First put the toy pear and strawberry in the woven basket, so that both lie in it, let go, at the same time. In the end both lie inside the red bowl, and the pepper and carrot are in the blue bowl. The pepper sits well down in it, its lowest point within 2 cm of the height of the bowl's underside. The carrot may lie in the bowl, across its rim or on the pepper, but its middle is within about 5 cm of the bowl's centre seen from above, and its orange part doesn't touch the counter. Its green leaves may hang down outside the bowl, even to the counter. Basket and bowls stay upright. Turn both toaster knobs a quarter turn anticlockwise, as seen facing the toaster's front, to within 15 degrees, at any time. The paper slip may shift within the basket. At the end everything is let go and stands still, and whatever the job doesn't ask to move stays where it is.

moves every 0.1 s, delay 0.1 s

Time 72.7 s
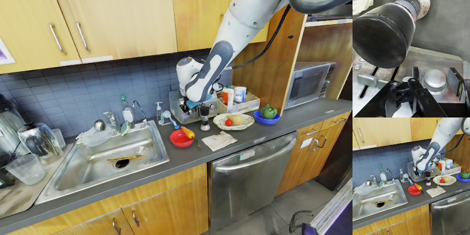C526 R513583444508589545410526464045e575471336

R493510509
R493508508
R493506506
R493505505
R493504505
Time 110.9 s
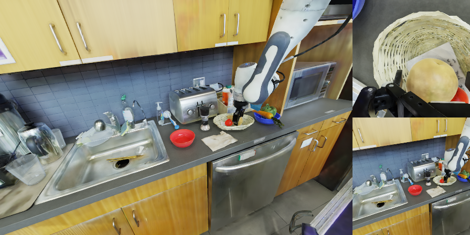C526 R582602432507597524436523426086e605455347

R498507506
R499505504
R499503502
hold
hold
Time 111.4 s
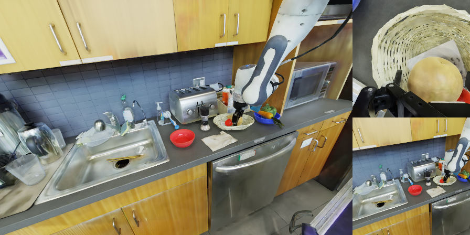C526 R582604433505597525437523426086e605457349

R499498499
hold
R501499499
R501499499
R501499499
R501499499
R501499499
R501499499
R501498499500500500460
R501498499500500500460
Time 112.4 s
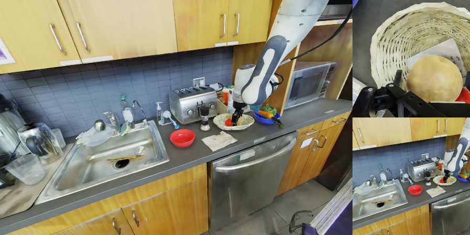C526 R581604434505597525437522426084e605457349

R501498499500500500460
R501498499500500500460
R501499498500500499460
R501499498500500499460
R501485498500500499460
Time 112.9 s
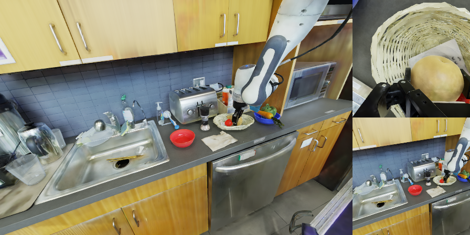C526 R581604434505597525437523426065e605456348

R501471498
R501450497
R501433495
R496430489
R491433483
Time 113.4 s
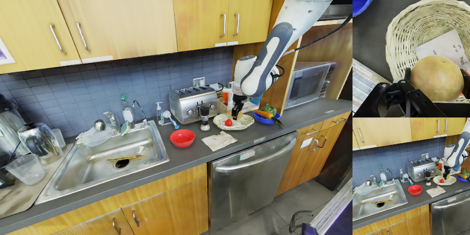C526 R581592435505596526437523426065e609451343

R483446476
R478458472501499498490
R472471469
R468479467502502497490
R467484467503503497490
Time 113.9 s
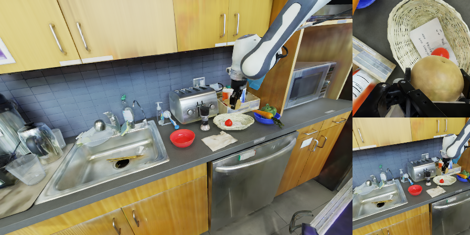C526 R573573428505596526438524425065e616443330

R465488469503504497490
R465490470503504498490
R465491472503504498490
R464493475504503497490
R462495477504503497490
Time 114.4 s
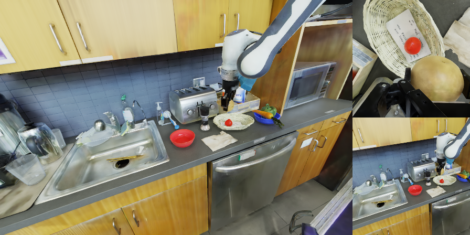C526 R559569416506596529438526426065e616441324

R461496480504504497490
R458499485504504497490
R456502490505504497490
R454505493505504497490
R452511497505504496490
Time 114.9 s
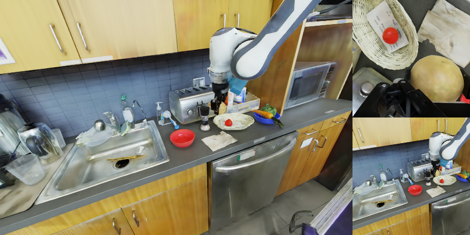C526 R544568406508595531438529427065e613441323

R450515500505504496490
R450517502505504496490
R449519505505504496490
R448521507505503497490
R448521508505503497490
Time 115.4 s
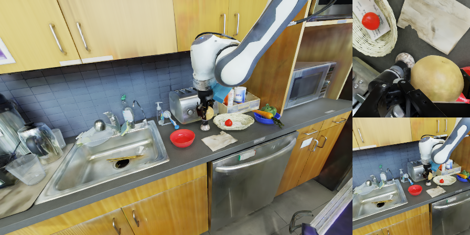C526 R528571402511593534438533429065e603446325

R450525509505504497490
R450528509506504497490
R451530509506504497490
R455536509505503497490
R460540509505503497490
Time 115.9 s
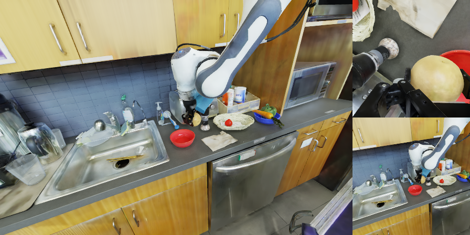C526 R512579402513592537437536431065e591453330

R471532509504503498490
R479533509504503498490
R485531509504503499490
R488530508503503499490
R489524507503502500490
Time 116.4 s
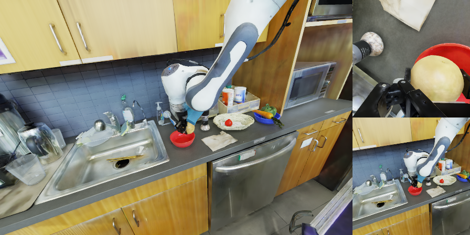C526 R505590402515591538438538432065e582462333

R489522506503502500490
R490520506504501501490
R490519506504501501490
R491519505503501501490
R491516505503502501490
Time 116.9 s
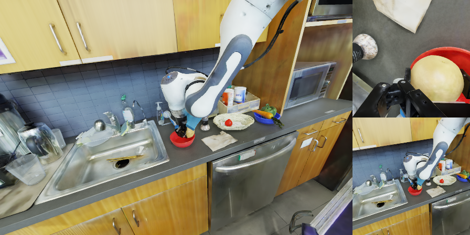C526 R505595402516591538438539432065e579465335

R491515505503502501490
R491515506503501502490
R491516505503501502490
R492516506503501501490
R493513506503501501490
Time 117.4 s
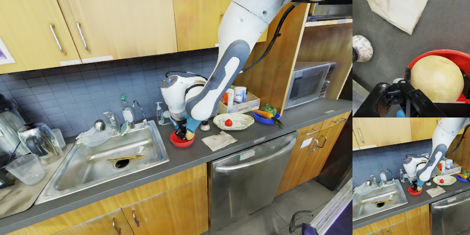C526 R504599402516591537438539432065e577467335

R492510507504501501490
R493509506504502502490
R493508506503502502490
R493508506503501501490
R494507505
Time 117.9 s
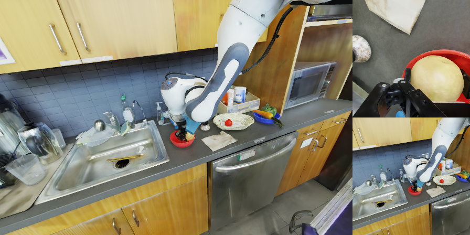C526 R504600403516591538437539433065e577468336

R495505504
R497503502
hold
hold
R501498500
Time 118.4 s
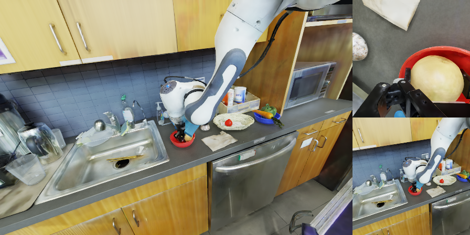C526 R502602404516590540437540434065e575470336

R501498500
R502498499
R502498499
R502498499
R502499499
R502499499
R502499499
R502498499500500500514
R501498498500500500514
R501498498500500500514
R501498498500500500507
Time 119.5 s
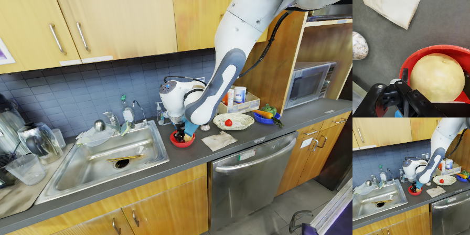C526 R502602404516590540437540434075e575470336

R500486493
R498473488
R503461486
R511453484
R526460490496506502500
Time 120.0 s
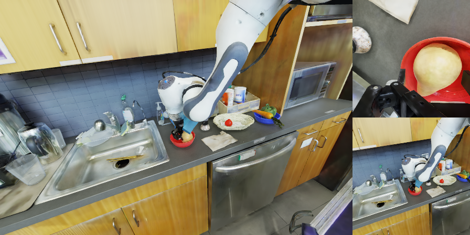C526 R500595403514590542437540434078e577467335

R539470497492511505500
R549483504490513507500
R553491510489513508500
R549496511490511509500
R546497510490510509482
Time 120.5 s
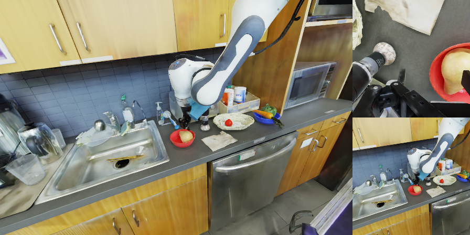C526 R513586407514593535425533442078e587458334

R544497508490510509482
R541496508491509509485
R541495509491509509500
R541494510491509510500
R541494510491509510500
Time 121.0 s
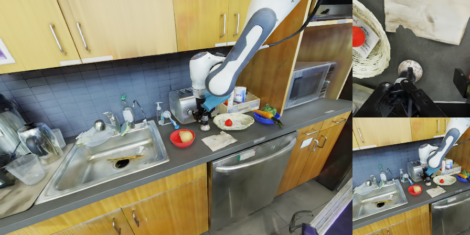C526 R530585414509596525415521452060e597453337

R541494511492509510500
R541494511492509509500
R539494511493509509500
R538494512493509510500
R538494513493509510500
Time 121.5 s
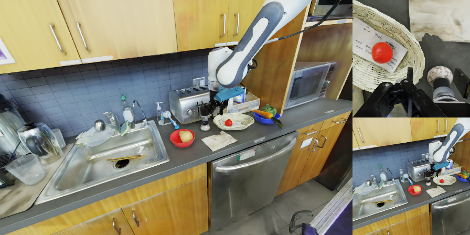C526 R547584421503599515407508464060e606450339

R538494513493508510500
R535494512494508509500
R530495510494507508500
R523495507495505507500
R517496504495504507500
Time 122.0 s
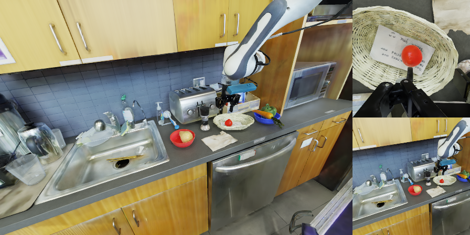C526 R562582429495600509403498476060e613449341

R513496502496503506500
R510496500496502505500
R505496498496500504500
R504496497496500503500
R503496497496500503500
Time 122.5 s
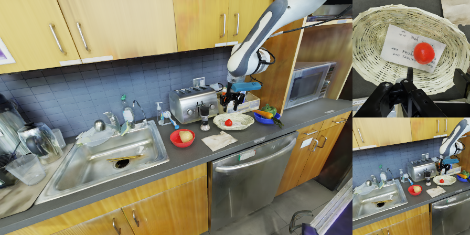C526 R568582431492599507402493482060e615449342

R504496499497500504500
R505495500497501504500
R506495500497501504500
R503496499497500503500
R500496497497499503500
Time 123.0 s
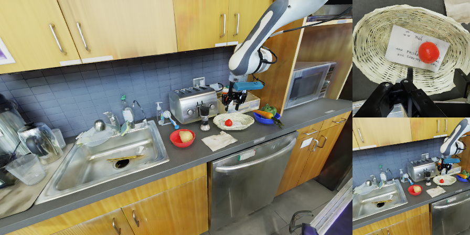C526 R571582432490599506402491485060e616449342

R497496496497498502500
R496496496497498502500
R496496497497498502500
R497496498498498502500
R498496499498499502500
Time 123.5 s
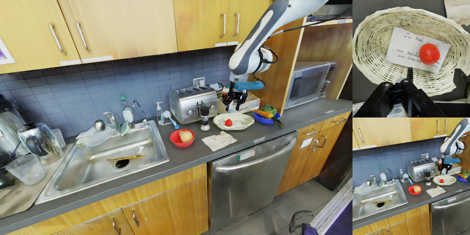C526 R571582432490599504402490484060e617448342

R499497500
hold
hold
hold
hold
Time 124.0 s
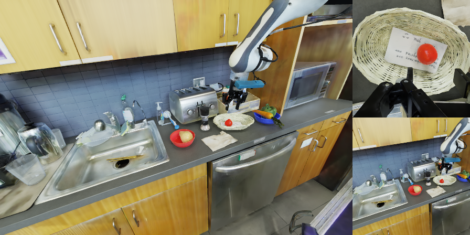C526 R571581432488599503402489484060e617448342

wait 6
R499507500500507501500
R499512499499514502500
R498523500499517502500
R497532500499518502500
R496539502500513501500
R495542503501509501500
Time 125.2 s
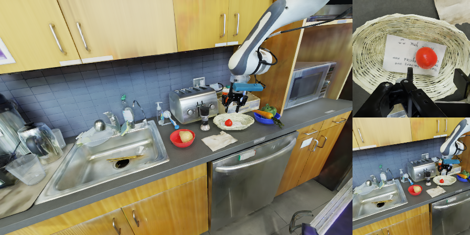C526 R570585431486599501401486497060e617450344

R495532503501505500500
R493528504502504500500
R493523505502503500500
R492521506502503500500
R493516506502503500500
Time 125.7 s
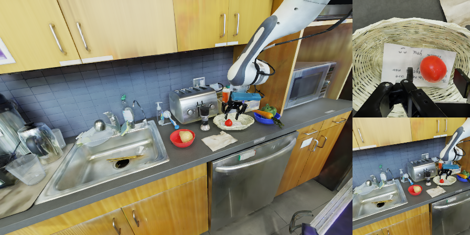C526 R570596430486599501401486501060e614454350

R493515506502503500500
R493513506502503500500
R493513506502503500500
R493513506502503500500
R493514506502502500500
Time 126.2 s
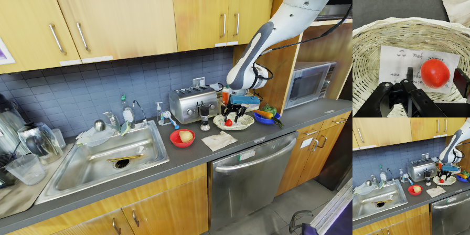C526 R569600430486599501401486501060e613457353

R494512506502502500500
R494511505502502500500
R495509505502502500500
R495507505502502500500
R495505505502502500500
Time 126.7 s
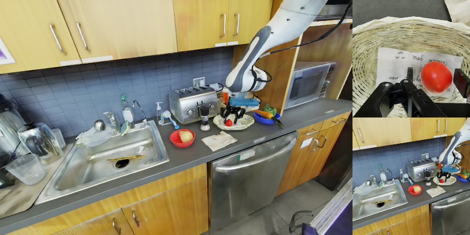C526 R568603430486599501401486501060e613458355

R496504505503502500500
R496504505503502500500
R496504504502502500500
R497504502
R497503501
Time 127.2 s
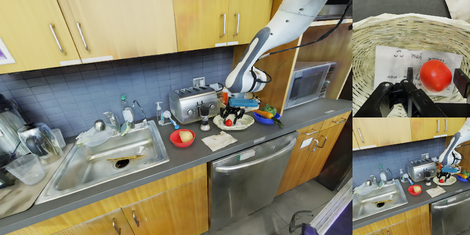C526 R568604431485599502401485502060e612459355

R499501502
hold
R501499502
R502499501
hold
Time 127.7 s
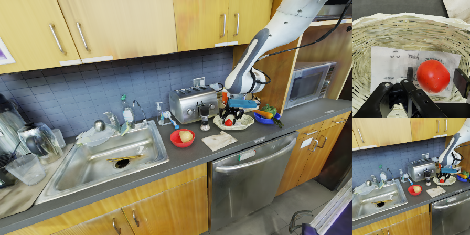C526 R567605432485599503401485503060e612459356

R502500500
R502500500
R502500500
R502500500
hold
hold
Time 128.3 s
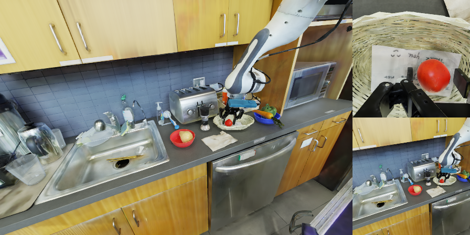C526 R567605432485599503401485503060e612459356

hold
hold
hold
R500500499500500500460
R500500499500500500460
R500500499500500500460
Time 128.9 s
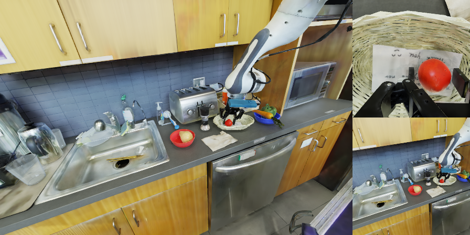C526 R567605432486599503401485503051e612459356

R500500499500500500460
R500500499500500500460
R500500499500500500460
R500486499500500500460
R500472499
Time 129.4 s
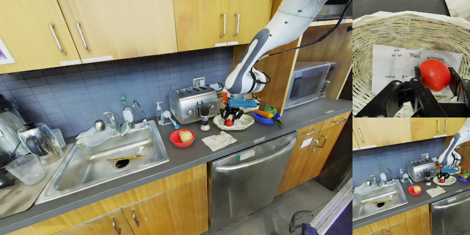C526 R567604432486599503401485503041e612459355

R500450499
R501431498
R500420496
R499417493
R493429488
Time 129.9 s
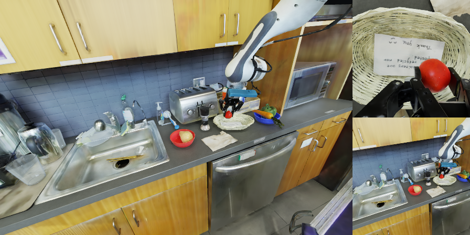C526 R566588433485599503401485503041e615453348

R486441483
R476458478500502500490
R469470475500505501490
R464480473500512502490
R463486472501518503490
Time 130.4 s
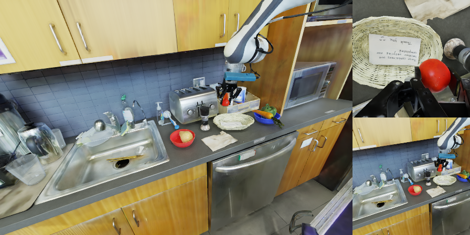C526 R559569430485599505401485507041e617445337

R462490473502521504490
R461493474503522504490
R461496474503521504490
R461498474503521505490
R461500475503520505490
